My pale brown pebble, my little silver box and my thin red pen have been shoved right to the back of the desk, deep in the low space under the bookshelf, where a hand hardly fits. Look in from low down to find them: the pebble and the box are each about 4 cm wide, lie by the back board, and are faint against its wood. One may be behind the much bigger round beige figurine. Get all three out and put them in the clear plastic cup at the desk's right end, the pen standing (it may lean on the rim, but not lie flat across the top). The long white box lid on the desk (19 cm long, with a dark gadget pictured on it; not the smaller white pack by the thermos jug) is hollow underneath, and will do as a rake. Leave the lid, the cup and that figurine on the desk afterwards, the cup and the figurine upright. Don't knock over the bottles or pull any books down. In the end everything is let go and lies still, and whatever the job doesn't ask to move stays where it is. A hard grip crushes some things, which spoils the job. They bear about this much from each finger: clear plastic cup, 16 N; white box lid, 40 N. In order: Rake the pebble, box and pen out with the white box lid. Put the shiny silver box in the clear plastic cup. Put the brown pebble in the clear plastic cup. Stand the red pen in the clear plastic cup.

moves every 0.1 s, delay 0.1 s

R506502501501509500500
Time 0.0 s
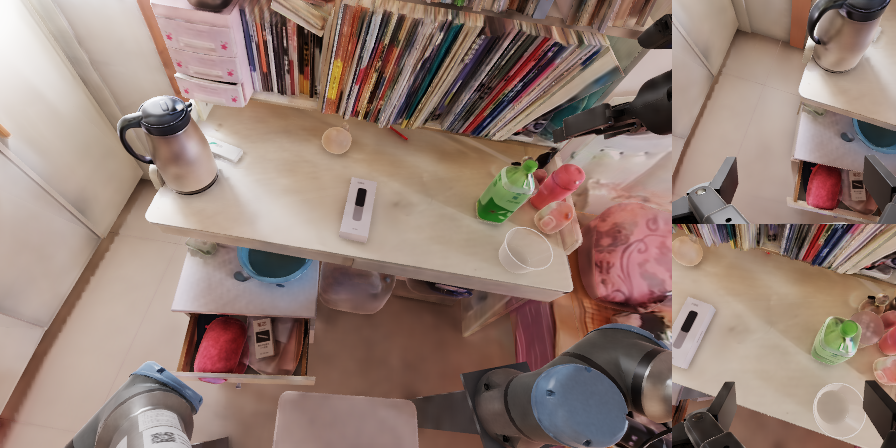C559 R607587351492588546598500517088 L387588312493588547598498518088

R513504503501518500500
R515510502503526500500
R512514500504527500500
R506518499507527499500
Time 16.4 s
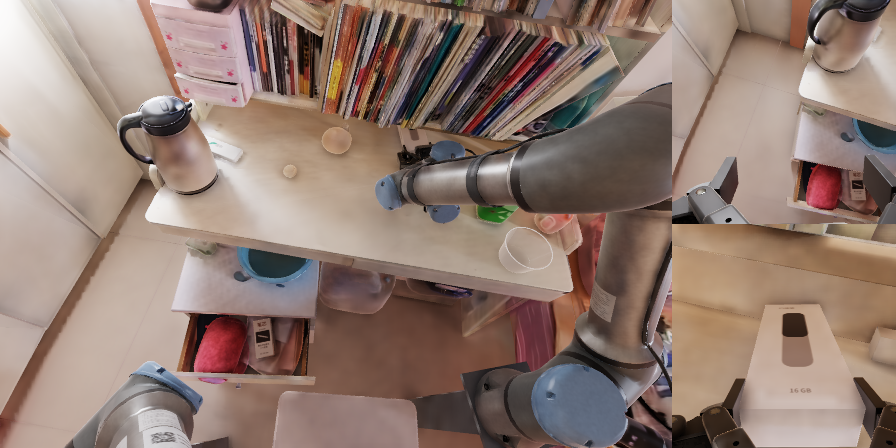C559 R578681436497528596599488507075 L387588312493588547598498518088

R503502499500501510490
R499502491500500505490
R494501484
R484500469500502500490
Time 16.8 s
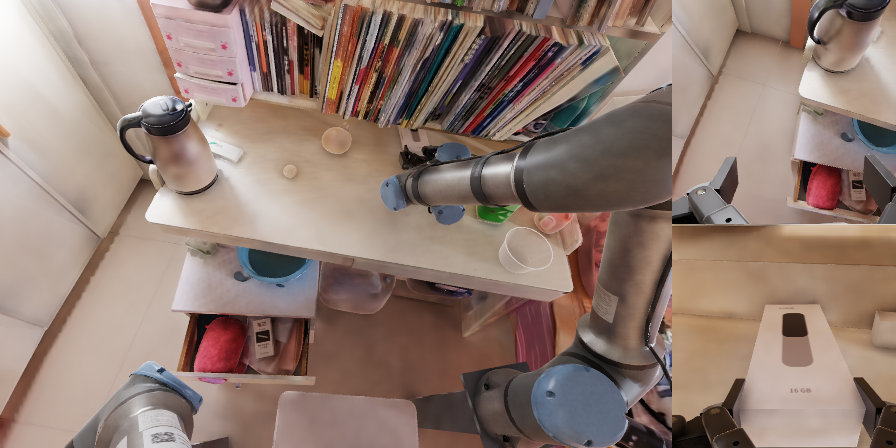C559 R578682433494528596600500506075 L387588312493588547598498518088

R479499459500503500490
R475499451500503500490
R475499451501503500490
R474499450501503500490
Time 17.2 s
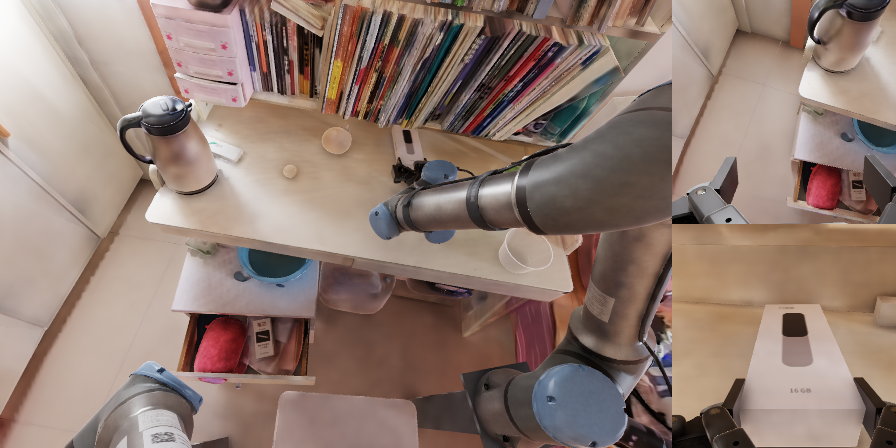C559 R570682417498528596600499502075 L387588312493588547598498518088

R474500450501503500490
R476499451500503501490
R476500452
R481499462500502500490
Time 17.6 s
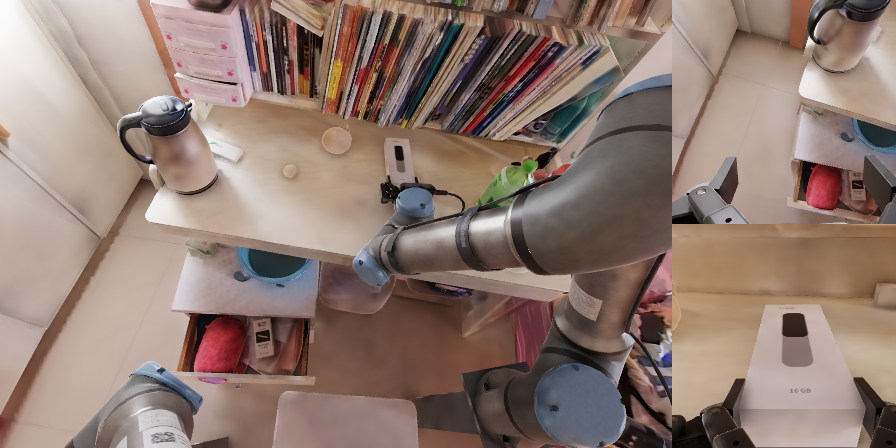C559 R561682399502527596600500498075 L387588312493588547598498518088

R485500472
R493492488
R498485496
R509471500500501500490
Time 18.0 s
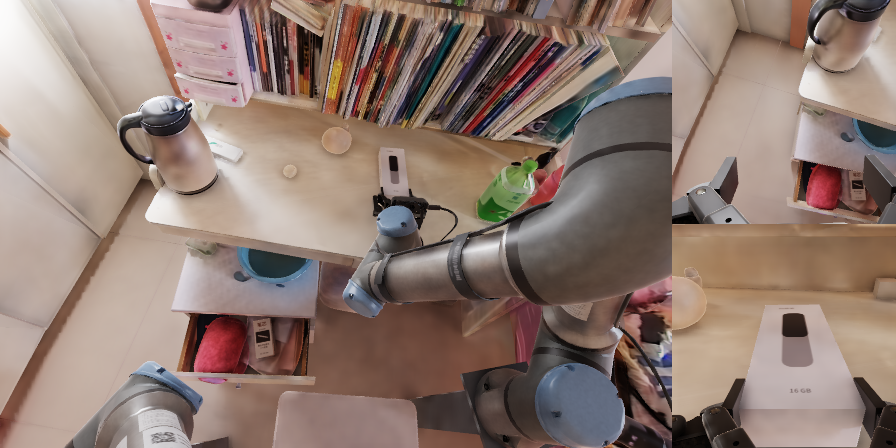C559 R558680392502527596600499498075 L387588312493588547598498518088

R517464498501502500490
R533475490502503500490
R544490484503503500490
R540501484
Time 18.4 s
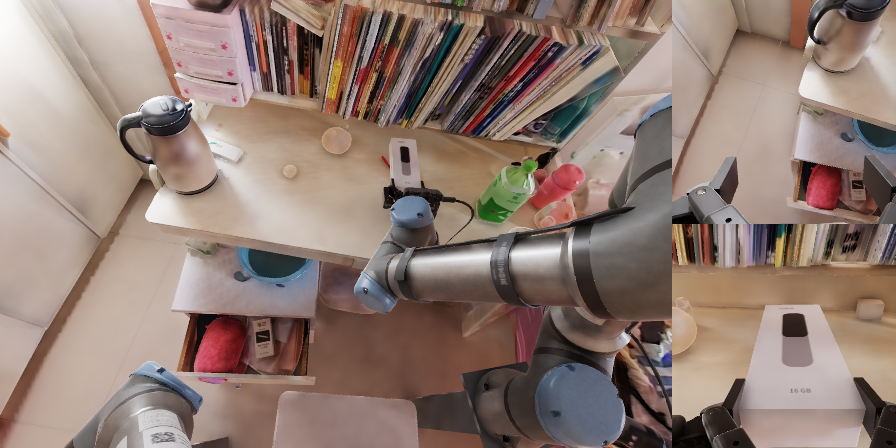C559 R567671389505525597600499495075 L387588312493588547598498518088

R528500489
R512500495
R505500498
hold
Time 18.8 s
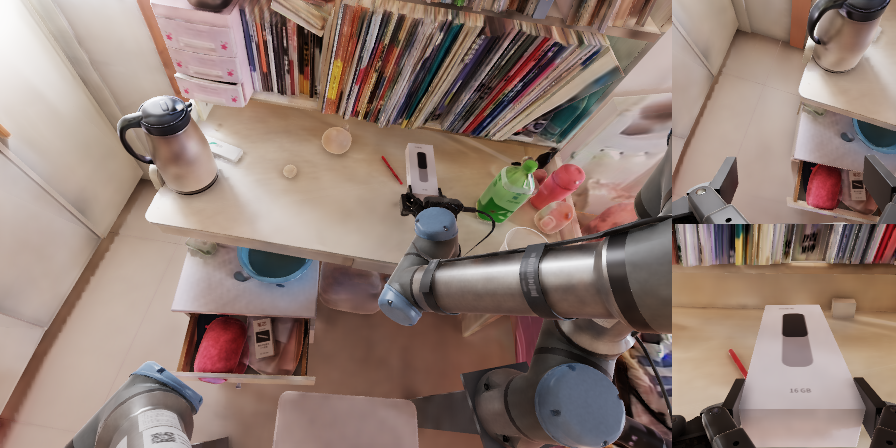C559 R574671387506524597600500494075 L387588312493588547598498518088

hold
R505500506500501500490
R509500513500502500490
R519500529500504500490
R526500540500505500490
